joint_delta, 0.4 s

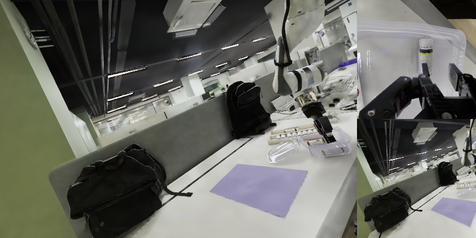R joints -35 22 0 -136 14 130 -81, 317 -187 62, -28 39 -87, -48 73 48, 28. Camera 53 587 430, 88 -47 -6, -45 -80 -39

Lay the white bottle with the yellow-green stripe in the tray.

R495546507494515560472501
